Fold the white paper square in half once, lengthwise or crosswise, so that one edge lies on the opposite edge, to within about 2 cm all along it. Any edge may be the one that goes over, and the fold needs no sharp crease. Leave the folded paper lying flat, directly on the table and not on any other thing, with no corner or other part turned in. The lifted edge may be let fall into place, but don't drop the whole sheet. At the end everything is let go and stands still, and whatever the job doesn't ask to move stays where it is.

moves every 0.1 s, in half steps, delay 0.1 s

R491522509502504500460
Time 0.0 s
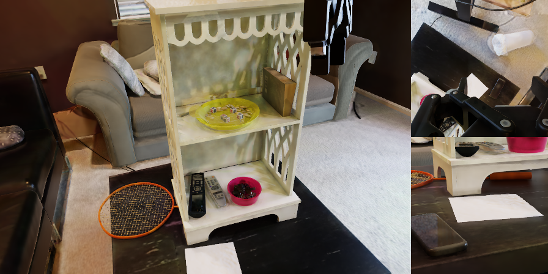C530 R546531351508598482442490419088e636441296

R484542518502508500460
R471578531504514500460
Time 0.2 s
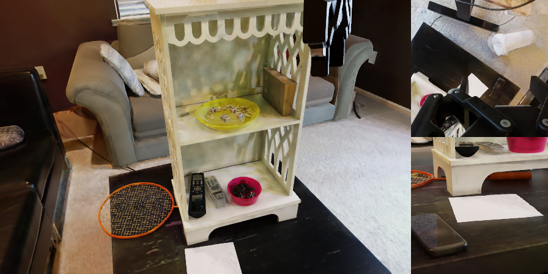C530 R545531352507598483442490419079e636441297

R463606542504518500460
R454634553506524499466
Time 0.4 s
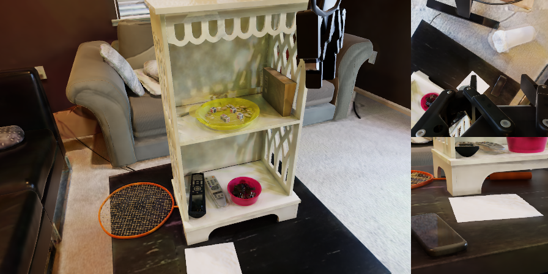C530 R543536354506598484440490421058e633441298

R447652561506526499476
R443664564508528497487
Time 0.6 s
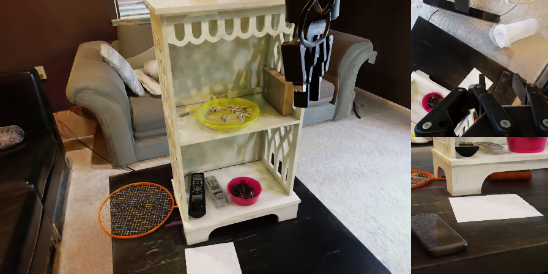C530 R540546357504599485436491424038e628440302

R443668564508528497500
R443670564508528497500
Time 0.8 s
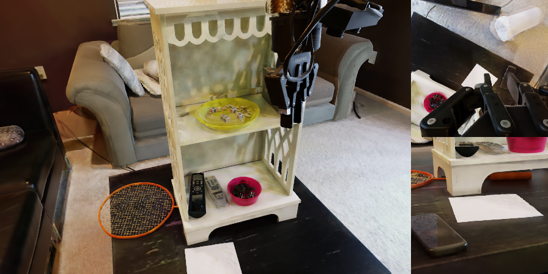C530 R536558362503599486431492428029e621441309

R443670564508530499500
R441668564508530499500
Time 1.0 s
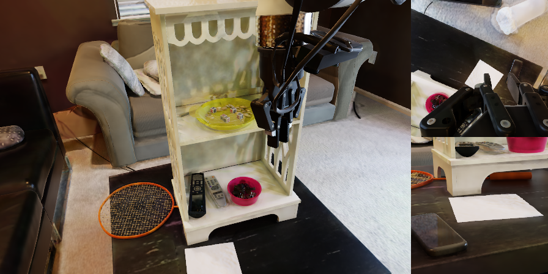C530 R532571366502599488426494433029e613442316

R439668564508530499500
R437668566508528499500
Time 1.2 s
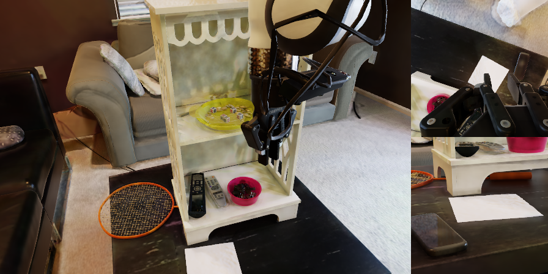C530 R529583370501600490421495439029e605445324

R437672566508528499500
R439678566508530499500
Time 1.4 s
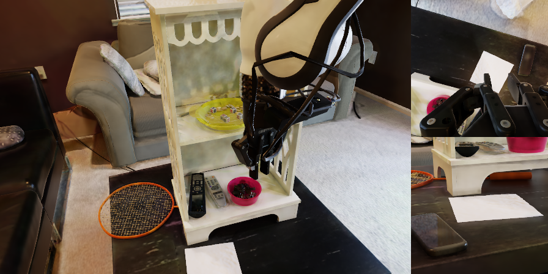C530 R526592372501600492418496443029e599449329

R441680564508530499500
R441684560510528499500
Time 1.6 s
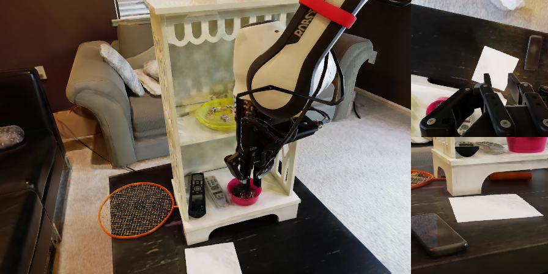C530 R523608377500600494413497450029e589457338

R443686558510528499500
R446688555512528499500
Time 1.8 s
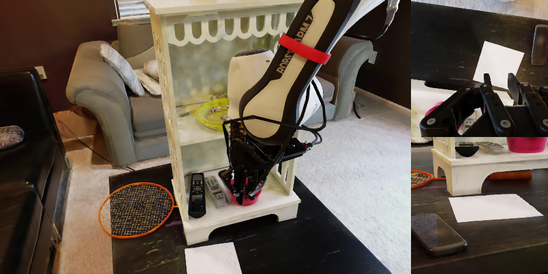C530 R520620380499600495410497457029e581466344

R448690553512528499500
R455688547512528499500
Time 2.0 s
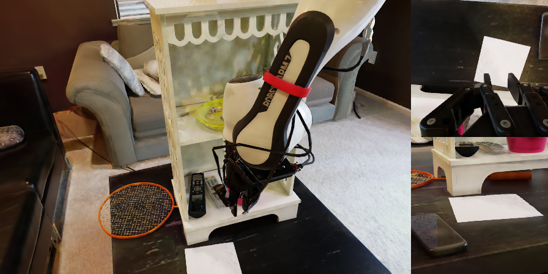C530 R517634383499600497407498463029e574476348

R457684544512528501500
R464666538510526501500
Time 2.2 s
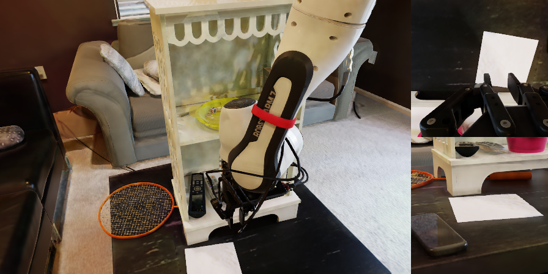C530 R516644384499600499405499468029e569485349

R468646533510522501500
R471614527508518501500
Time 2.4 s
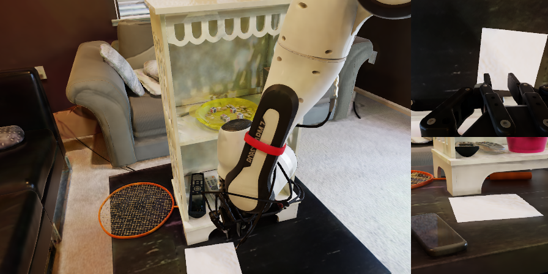C530 R514659386499600501403500475029e563498351

R473586523508514503500
R476550522508510503500
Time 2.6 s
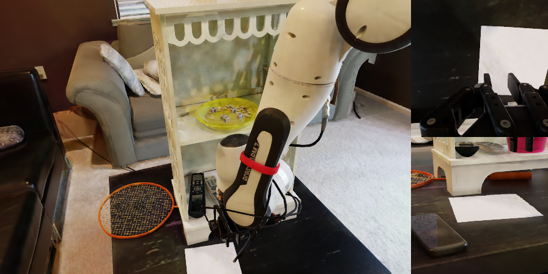C530 R513668387500600502402500478029e561506351

R480526520506508503500
R484510518504506500500
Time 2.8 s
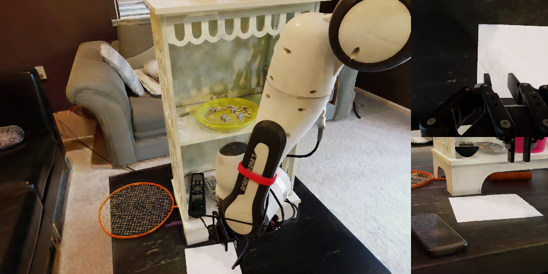C530 R512672387499600503402500480029e560511351

R486502515
R491500513
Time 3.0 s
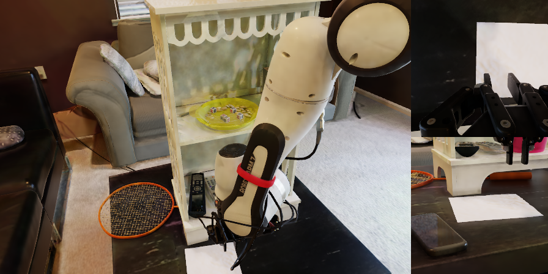C530 R512672388499600504402499481029e559512351

R493502509
R495502506
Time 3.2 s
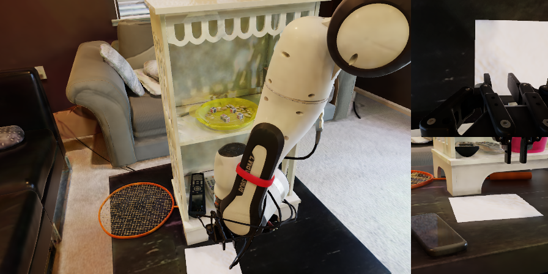C530 R511672389498600504402499481029e559512351

R498504502
hold
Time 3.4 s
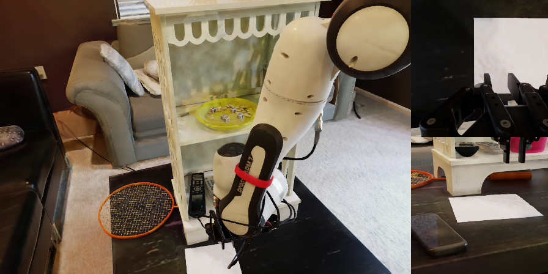C530 R510672389498600505402499482029e559512350

hold
hold
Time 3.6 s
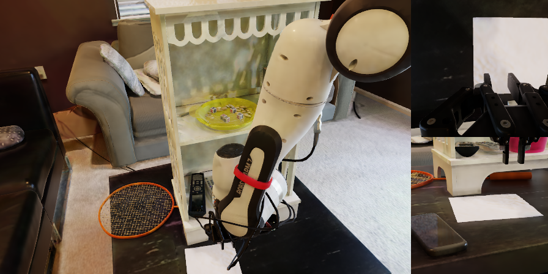C530 R510672389498600505402499482029e559512350

hold
hold
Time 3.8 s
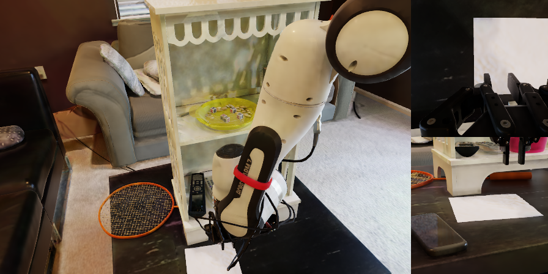C530 R510673389499600505402500482029e559513350

hold
hold
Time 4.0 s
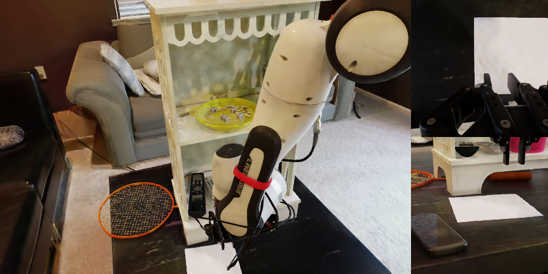C530 R511673389499600505402500482029e559513350

hold
R512516501
R524534503
R536562504
